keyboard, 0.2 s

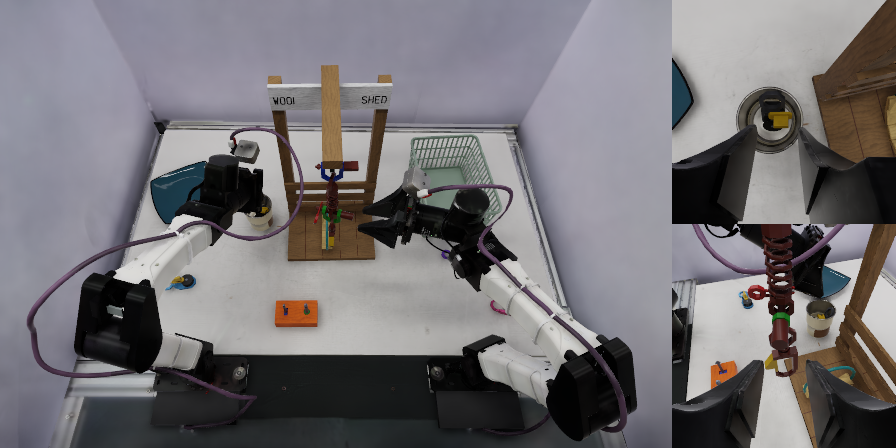R 68 669 411, -97 2 25, 26 1 97, 34. L -192 796 556, 18 57 80, 98 -4 -20, 33. Camera 956, 1 86 51, 100 -1 0

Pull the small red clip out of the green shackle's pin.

-
